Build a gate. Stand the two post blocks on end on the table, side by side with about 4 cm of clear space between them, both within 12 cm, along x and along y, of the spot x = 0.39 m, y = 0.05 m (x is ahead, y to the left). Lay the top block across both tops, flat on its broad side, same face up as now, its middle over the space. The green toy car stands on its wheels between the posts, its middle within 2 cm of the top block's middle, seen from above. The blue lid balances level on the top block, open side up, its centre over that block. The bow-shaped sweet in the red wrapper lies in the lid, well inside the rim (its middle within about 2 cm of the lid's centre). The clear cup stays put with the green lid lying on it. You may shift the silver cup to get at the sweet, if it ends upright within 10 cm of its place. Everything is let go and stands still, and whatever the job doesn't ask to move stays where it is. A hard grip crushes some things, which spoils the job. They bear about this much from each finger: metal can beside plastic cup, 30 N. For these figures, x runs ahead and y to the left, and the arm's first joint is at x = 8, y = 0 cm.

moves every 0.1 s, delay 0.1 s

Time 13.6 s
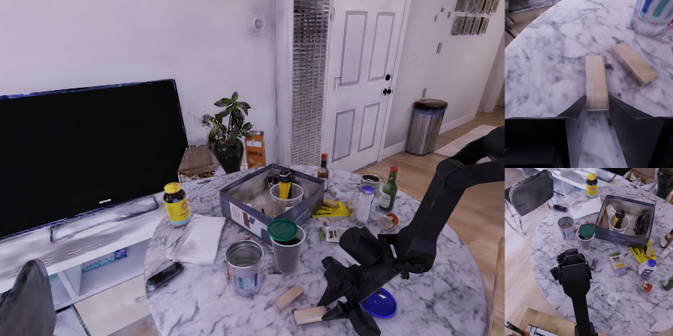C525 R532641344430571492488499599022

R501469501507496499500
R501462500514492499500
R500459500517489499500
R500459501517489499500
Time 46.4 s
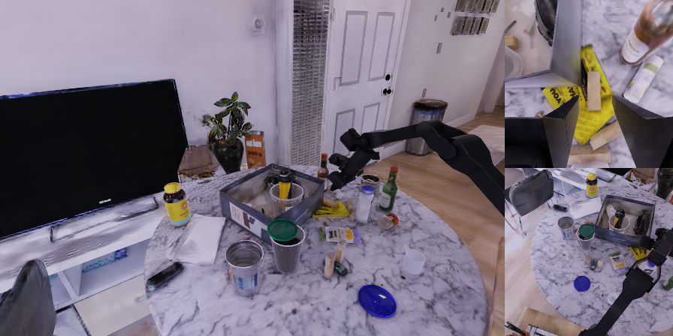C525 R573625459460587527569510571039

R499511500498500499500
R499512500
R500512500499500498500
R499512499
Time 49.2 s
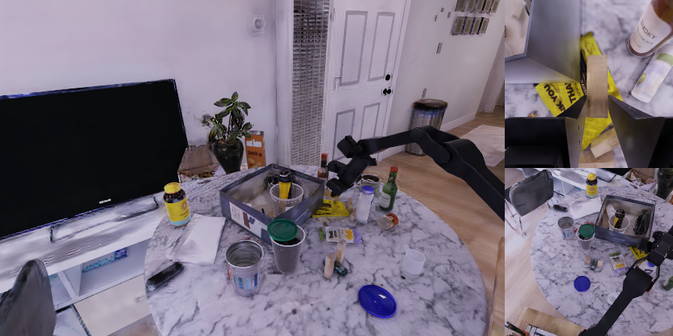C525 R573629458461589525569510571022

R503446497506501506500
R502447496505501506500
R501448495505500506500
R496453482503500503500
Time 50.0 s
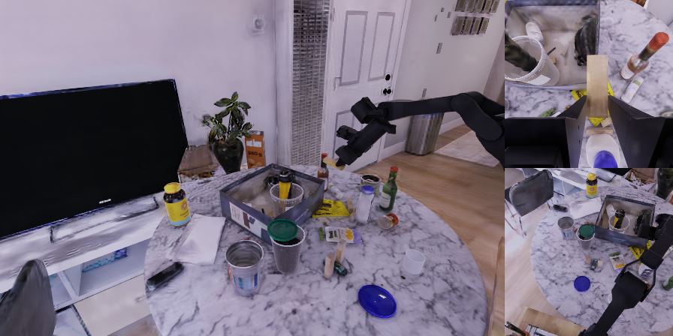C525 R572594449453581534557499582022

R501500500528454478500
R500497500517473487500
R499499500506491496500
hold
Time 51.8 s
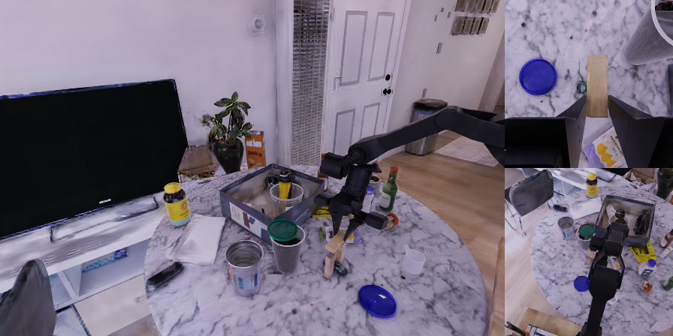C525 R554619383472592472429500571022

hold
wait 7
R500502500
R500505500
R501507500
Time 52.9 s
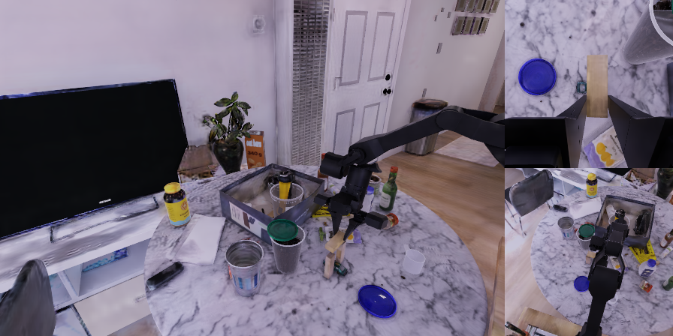C525 R554619383472592473430499571022

R501508499
R501507500
R501507500
R501506499
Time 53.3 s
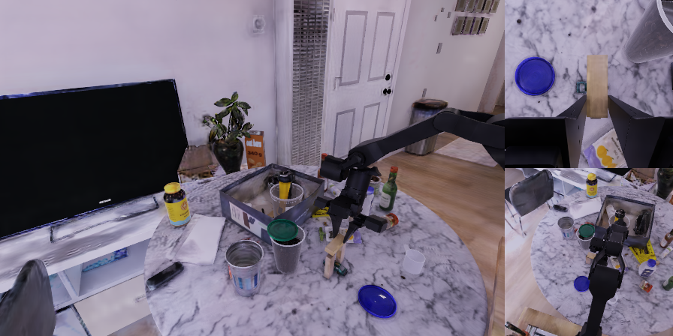C525 R554622383472592473430500571022

R500504499
R500502500500499500518
R500501500500500500518
R500501499500500500512
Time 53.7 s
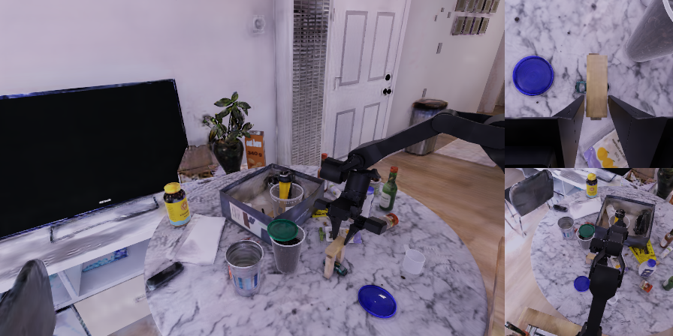C525 R554623383472592473430500571036

hold
hold
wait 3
R501493500
R501487500
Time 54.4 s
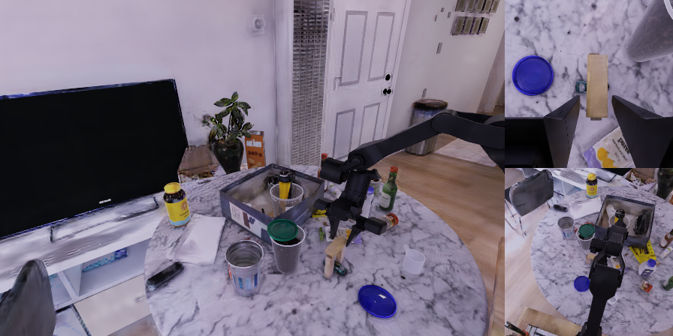C525 R554623383472592473430499571039

R500476500
R500470500
R501464486503492499487
R503462471506485498487
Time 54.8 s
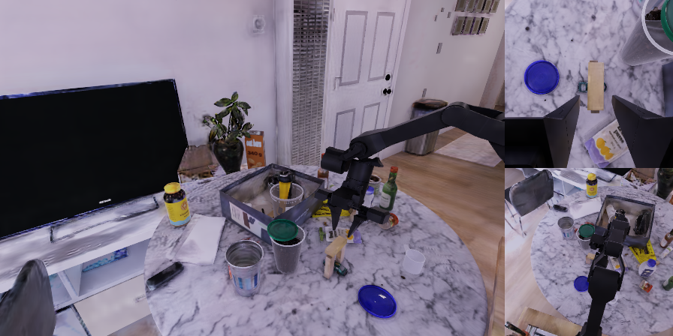C525 R555613383472592473429499571035

R502476477505489499495
R501492493502497500507
R501502501
hold
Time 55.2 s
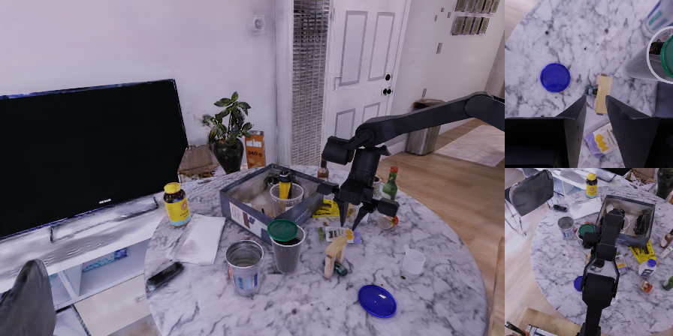C525 R555605376476594475421497562023

hold
hold
R499505497501496500500
R497519488505487498500
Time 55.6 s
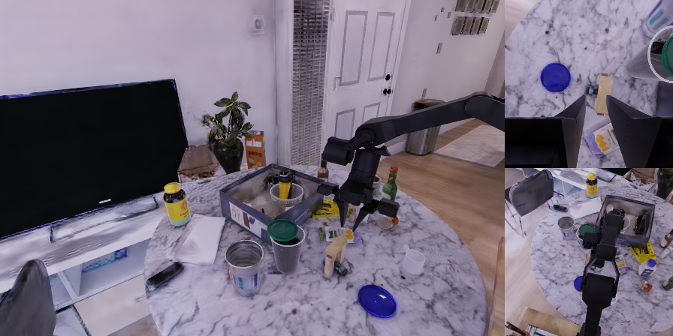C525 R556605376476594474421497562025

R495536475510476496500
R497550464515466495500
R501555458517460495500
R507554458517458494500
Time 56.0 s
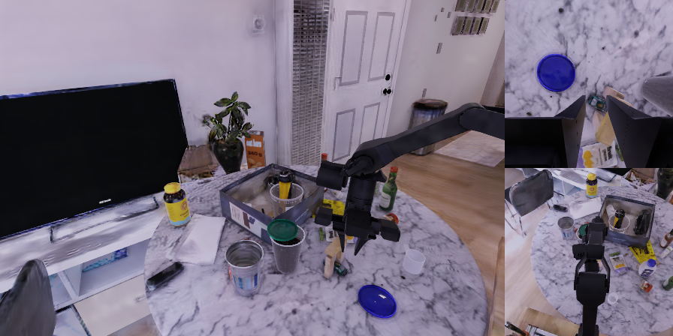C525 R555620365489598483404494528025

R511546462515461495500
R513535471512469496500
R509521482507481497500
R504509493503492499500
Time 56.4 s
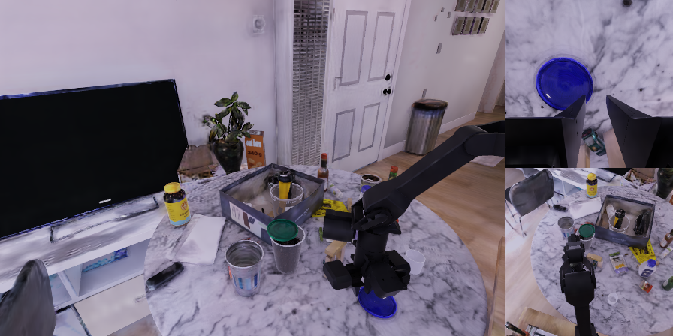C525 R559636352499600498402499478025

R500502499
hold
hold
hold
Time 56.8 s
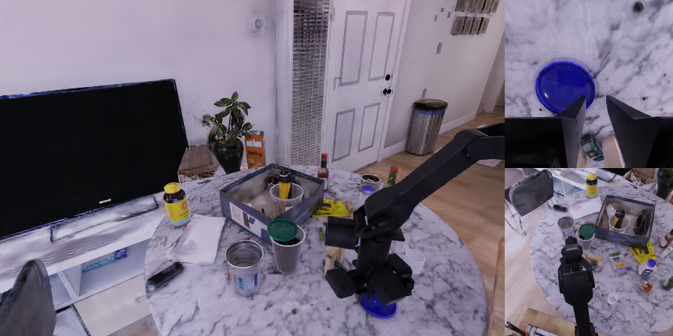C525 R559637351500600499403499475025

hold
R500504499
R501509498
R502512499
R501512499
R501509499
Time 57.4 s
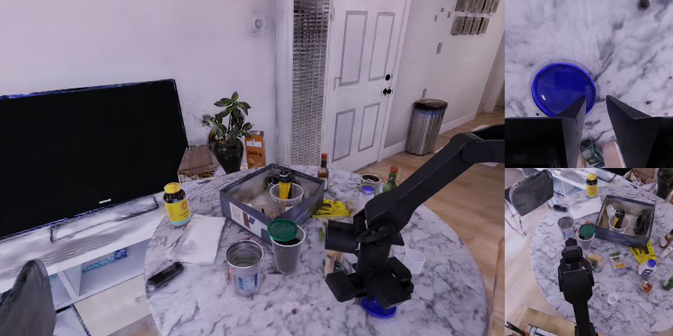C525 R559640351499600500403499475025

R501507499
R501505500
R501504500
R501502501500500499475
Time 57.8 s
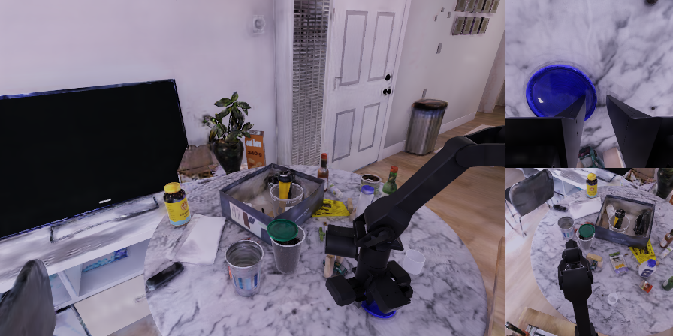C525 R559643351499600500403499474025

R501501500500500499475
R501501500500500500488
hold
hold
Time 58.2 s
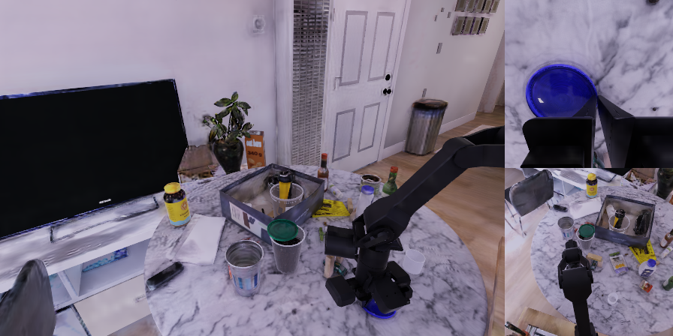C525 R559643350500600499403500474001

hold
R500495500
R500490500
R499482500
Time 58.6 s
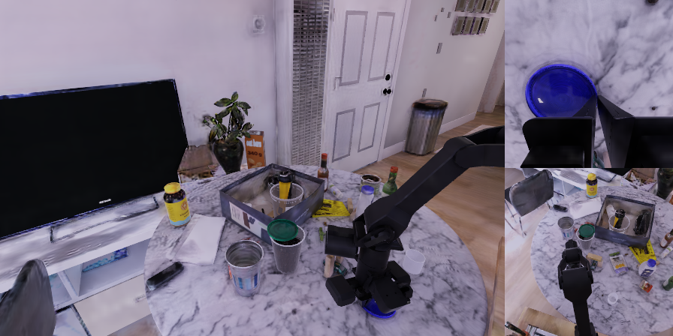C525 R559642350499600500403499474001

R501478500
R501469500500494500500
R500463500500488500500
R499459500501485500500
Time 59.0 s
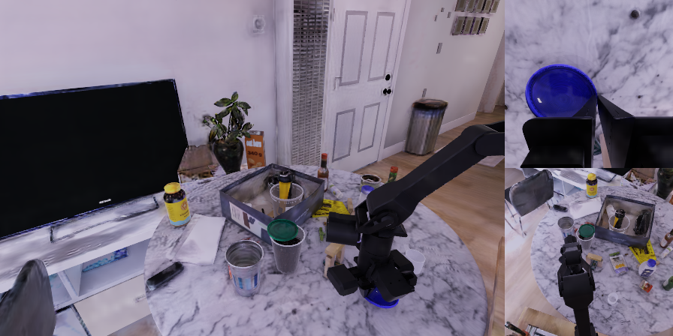C525 R559632351500600499405499470001

R500459500501485500500
R500475500501491500500
R500492500500497500500
hold
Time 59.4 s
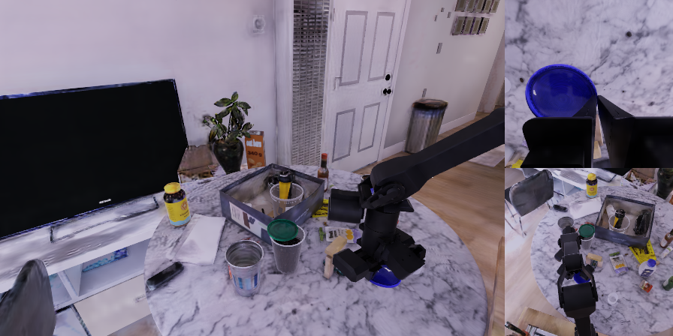C525 R560619350500600499411500454001

hold
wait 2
R497498503500499500500
R490496511500495500500
R481493521501491501500
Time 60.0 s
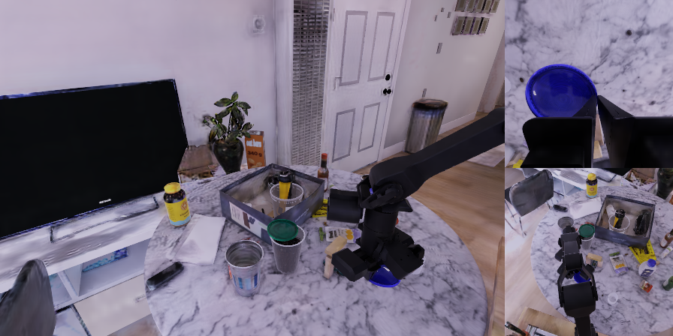C525 R559619351501600500411500454001

R475491530501488501500
R473490536501486500500
R475491538501485500500
R481493535500486500500
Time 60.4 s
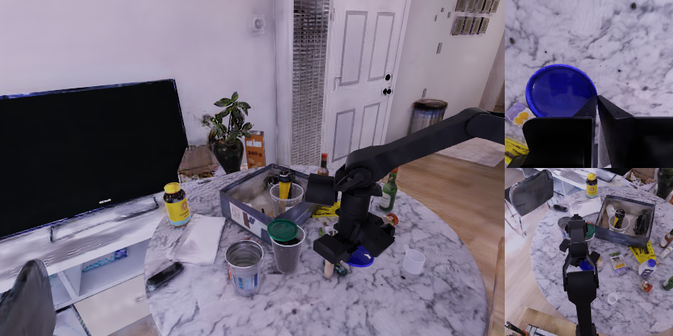C525 R549616363500600500420500440001

R486496529500489500500
R491497519500493500500
R496499507
hold
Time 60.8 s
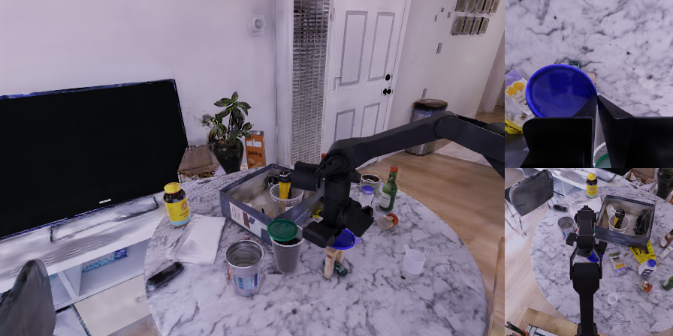C525 R544615373500600500429500430001

hold
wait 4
R500503500
R499506501
R500508501
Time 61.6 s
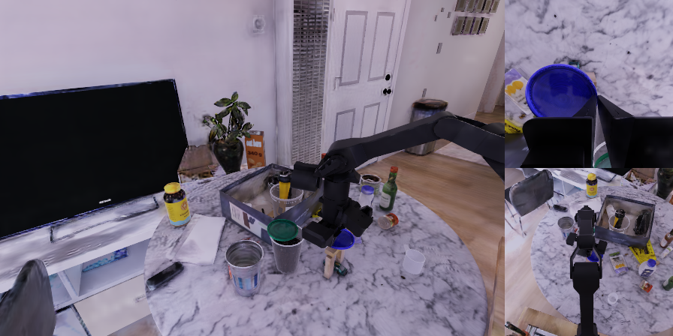C525 R544615374500600500429500429001

R500509500
R500508500
R500507500
R500504500
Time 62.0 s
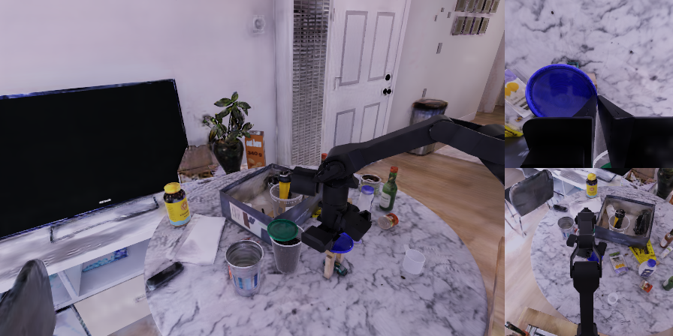C525 R543619374500600500429500429001

R500503500
R500502500500500500520
R500501500500500500520
R501501500500500500516
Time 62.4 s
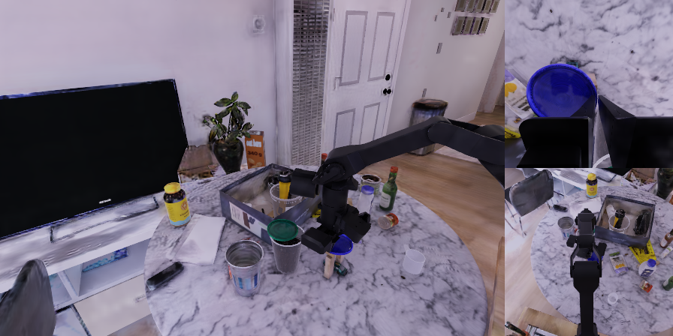C525 R543620374500600500429500429003

hold
hold
hold
hold
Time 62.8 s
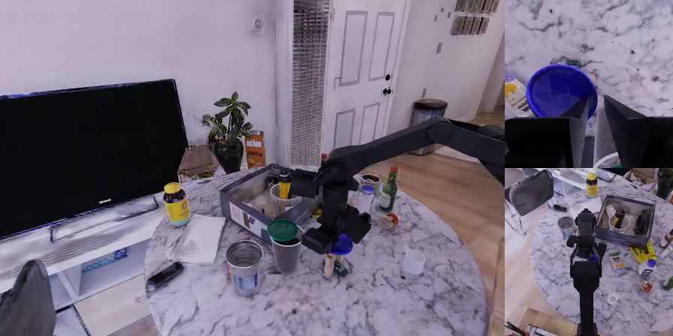C525 R544620374500600500429500429019

hold
R500495500
R500490500
R500482500500500500513
R500477500500500500513
R487468496503497506506
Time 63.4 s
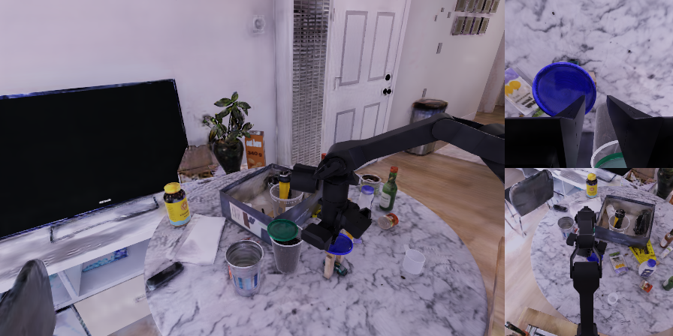C525 R543616374500600500429500429030

R473462491506494512500
R465458489507492515500
R465458489507493515500
R480475494499519511500
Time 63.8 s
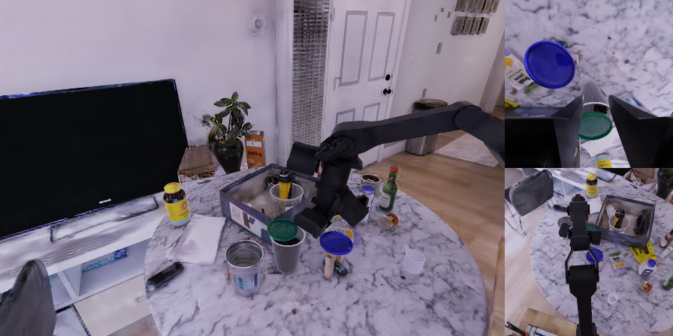C525 R533601370485599506435494424031

R493492499491544507500
R500501501485557505500
R500501500486557505500
R500500500486557505500
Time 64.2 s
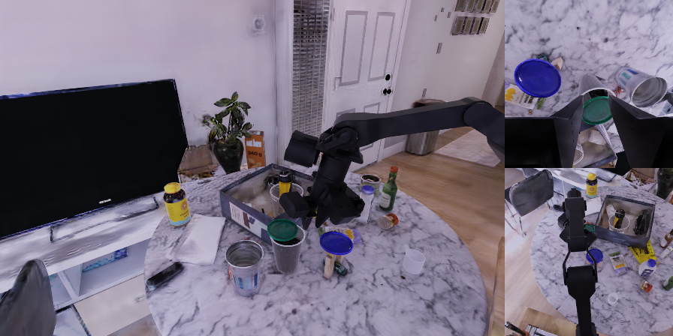C525 R530597369479597508406482472031

R501501500486557505500
R500500501486557506500
R500500500486557506500
R500500500486557505500
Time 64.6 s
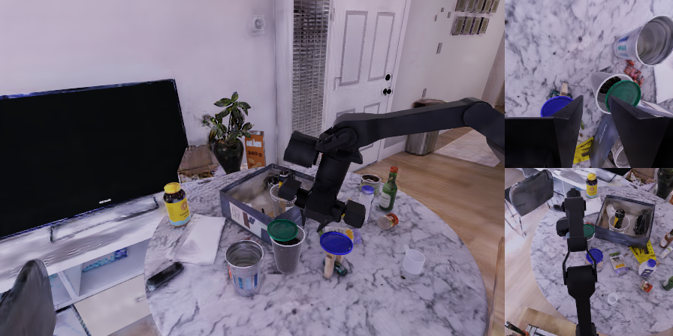C525 R530597369479597508412478541031

R500501500485557505500
R500500501491535504500
R500501500497512501500
hold
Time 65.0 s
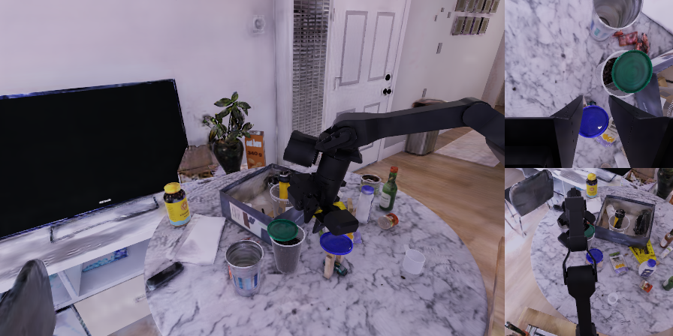C525 R530597369479597508463484592031

hold
hold
R487503498500501503500
R453510493501505510500
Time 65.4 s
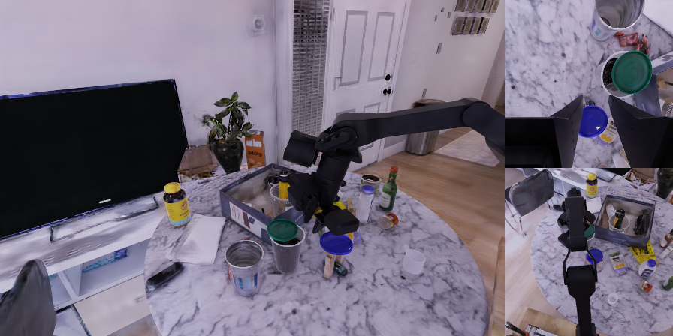C525 R529597369478597508462484591031

R416518483500510519500
R399521471497512525500
R409521465495511524500
R440513473495508517500
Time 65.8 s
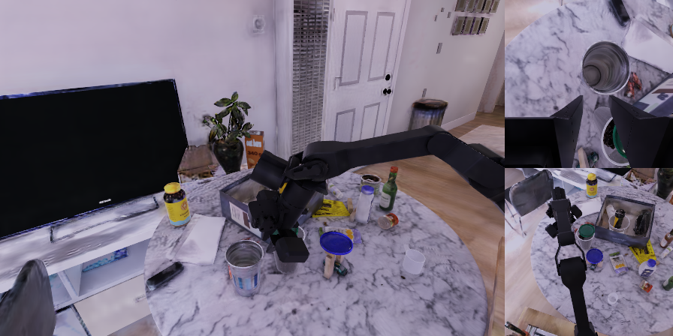C525 R498605360456589511479478595031

R474505487498503507500
R495501500
R500499502
hold
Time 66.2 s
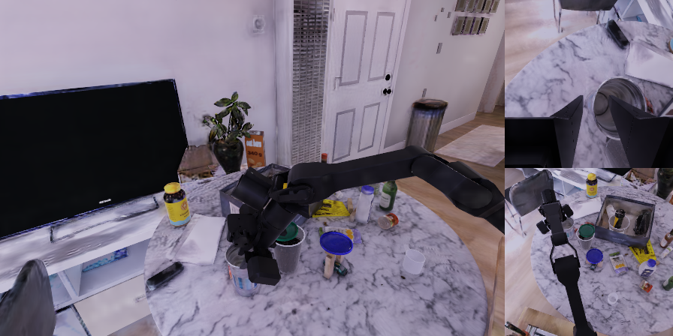C525 R487608355447584511486479597031

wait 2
R499501500
R499504501
R499504501
R499505501
R499504500
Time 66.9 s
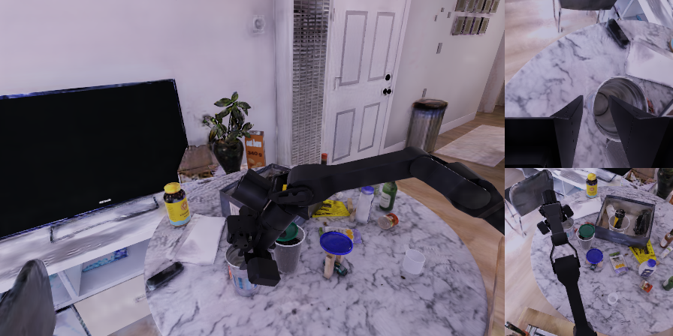C525 R487609355447584511486479597031

R500504500
R500504502
R500504501
R499503501500500499500
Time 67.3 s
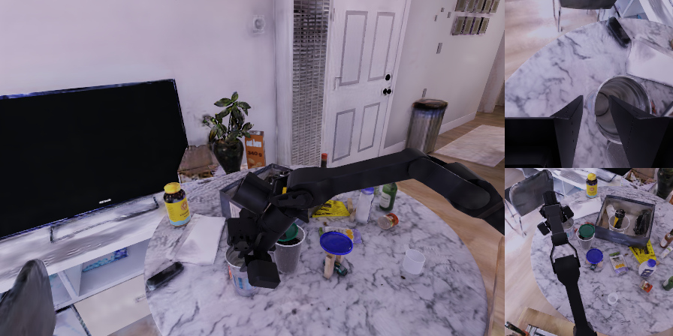C525 R487610356448584511486479597031

R500504500
R499503501
R499504501
R500505501
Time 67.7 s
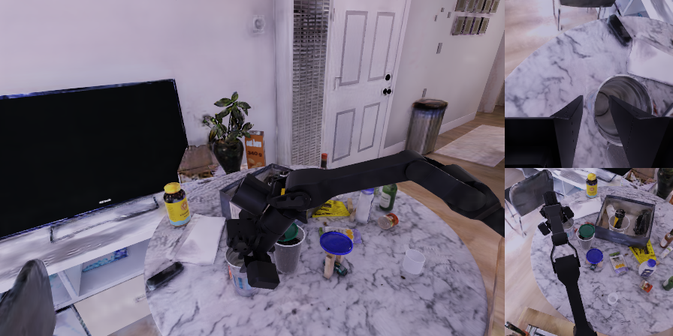C525 R487612356448585511486479597031

R500505501
R500505501
R499503501
R500504502500501499500
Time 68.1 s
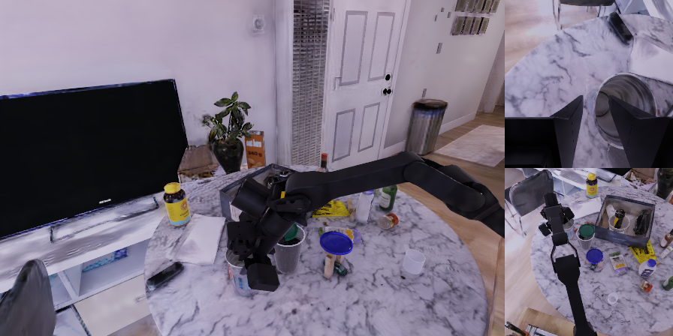C525 R487614356448585511486479597031

R500505501
R499505501
R499503501
R500503501500500500495
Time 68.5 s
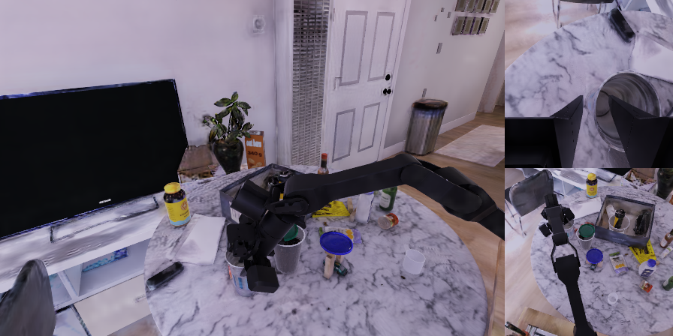C525 R486615357449586511486479597031

R500504501500500499495
R500505500500500499493
R500503501
R500503502500500500493
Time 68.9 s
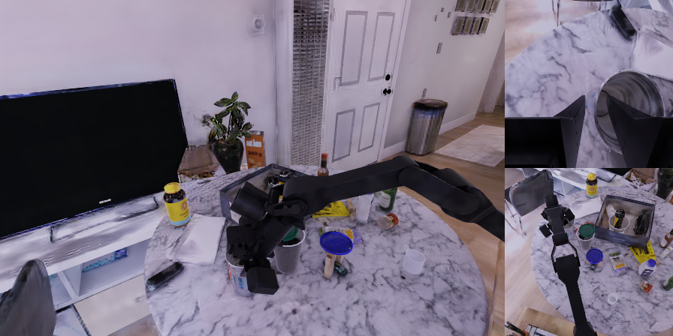C525 R487617357450586511486479597022

R500504501
R500503500500500500493
R500503500500500500495
R500502500500500500495
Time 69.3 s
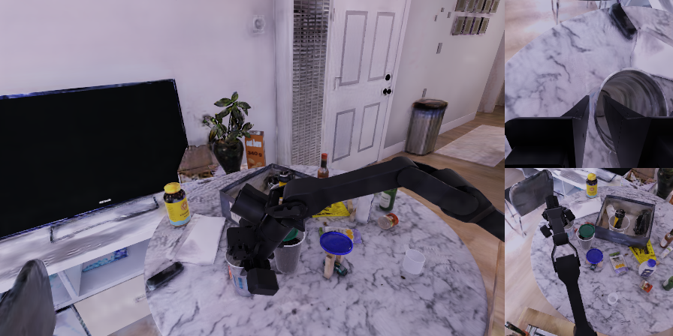C525 R487618357450586512486479597016

hold
hold
hold
hold
